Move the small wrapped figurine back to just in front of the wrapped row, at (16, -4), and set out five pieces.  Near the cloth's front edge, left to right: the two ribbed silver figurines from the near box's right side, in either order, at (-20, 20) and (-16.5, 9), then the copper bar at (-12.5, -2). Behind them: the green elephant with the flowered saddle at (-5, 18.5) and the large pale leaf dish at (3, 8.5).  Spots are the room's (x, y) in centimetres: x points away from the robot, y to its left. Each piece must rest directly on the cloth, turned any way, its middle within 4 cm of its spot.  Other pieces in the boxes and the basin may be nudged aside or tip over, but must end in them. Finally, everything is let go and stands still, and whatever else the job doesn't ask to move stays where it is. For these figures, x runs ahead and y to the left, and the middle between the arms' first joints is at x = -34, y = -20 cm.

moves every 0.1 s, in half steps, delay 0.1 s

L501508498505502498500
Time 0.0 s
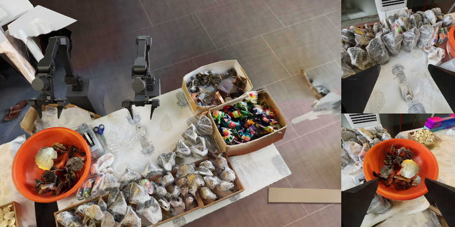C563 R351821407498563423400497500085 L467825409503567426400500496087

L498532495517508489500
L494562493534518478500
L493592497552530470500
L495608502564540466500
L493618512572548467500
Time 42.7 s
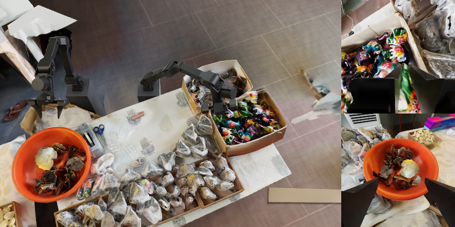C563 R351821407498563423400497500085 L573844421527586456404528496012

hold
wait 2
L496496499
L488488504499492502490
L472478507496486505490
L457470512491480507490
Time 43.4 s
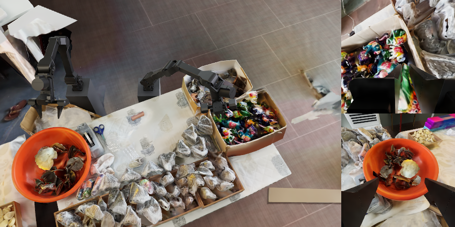C563 R351821407498563423400497500085 L571842421527586456404527493012

L442466517488474508490
L432468522488470510490
L423470529487466512490
L419476534484464513490
L416484537484464513490
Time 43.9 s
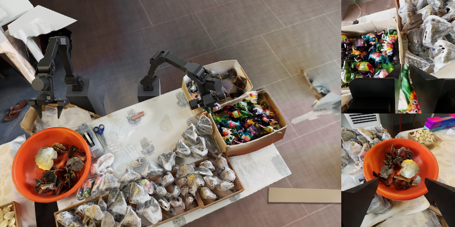C563 R351821407498563423400497500085 L555834426532584455407517467012

L418494542482464513490
L421502541482466513490
L428506539483470511490
L437512536485474511490
L448514532488478510490
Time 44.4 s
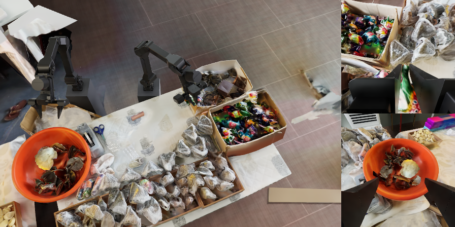C563 R351821407498563423400497500085 L535832436537580453420502440012

L463514525491482507490
L479510516494488504490
L492504505
hold
hold
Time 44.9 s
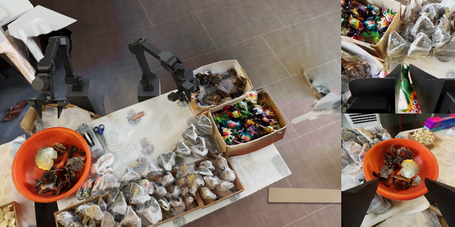C563 R351821407498563423400497500085 L528834440539579453427495432012

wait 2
L497520486504508500490
L481576452516528497490
L457642420531550497490
L425690410543568495490
L400696426542572490490
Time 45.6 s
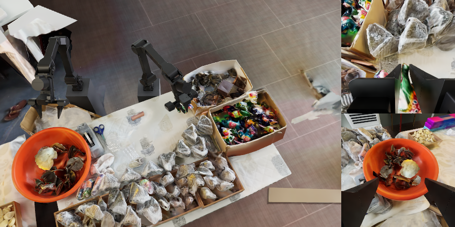C563 R351821407498563423400497500085 L522853429529585456413504451012

L398670458536564490490
L430610482524542494490
L472546496510518497490
L494510500
hold
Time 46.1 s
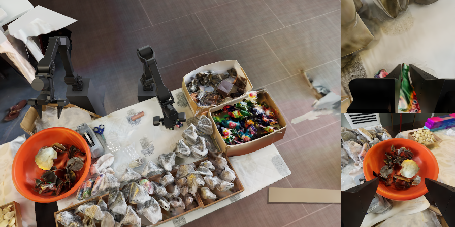C563 R351821407498563423400497500085 L505881421518592465402516490012

hold
hold
L500510500
L500520500
L499520502
L499514502
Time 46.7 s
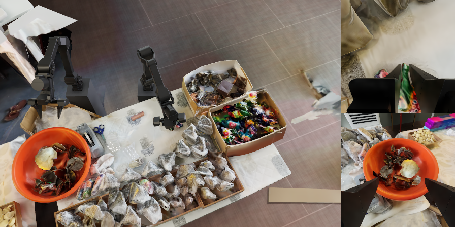C563 R351821407498563423400497500085 L506884421518592465402516490012

L500506500500500500521
L500504500502500501521
L499502502502500501519
hold
hold
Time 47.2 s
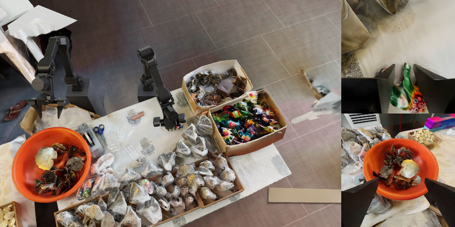C563 R351821407498563423400497500085 L506885422518592466402516490033

hold
L499490504
L498478506
L499470508
L500476506
L498478506
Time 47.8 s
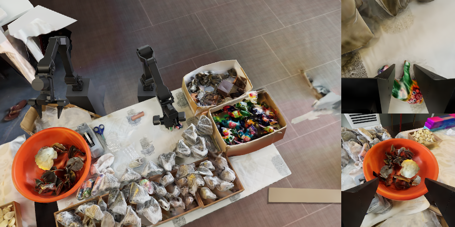C563 R351821407498563423400497500085 L505881423518592466402516490032

L498474506
L499470508
L498478506
L499482502498500499507
L500484500498500499507
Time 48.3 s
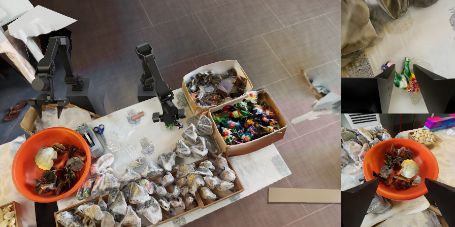C563 R351821407498563423400497500085 L505875424518592466402516490034

L500490500
L501496498
hold
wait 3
L510492508502496501500
L536478529502482505500
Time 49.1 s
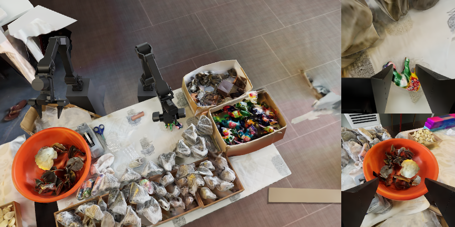C563 R351821407498563423400497500085 L505874424519592466402516489040

L566458557501464509500
L587440586500450511500
L590428613501442513500
L578422629501438515500
L557422632498438516500
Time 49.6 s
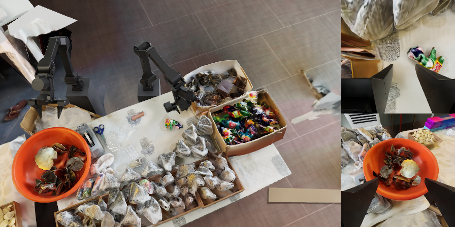C563 R351821407498563423400497500085 L523861444522594475411508454040

L535432622497444514500
L517446598496456509500
L505466562498474506500
L500486523499490504500
L499498504
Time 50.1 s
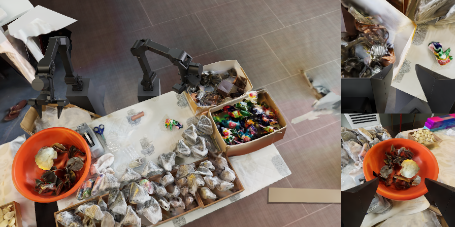C563 R351821407498563423400497500085 L529847468522596481434500425040

hold
hold
hold
L510506514503492503500
L533524553512476513500
L556544600521460525500
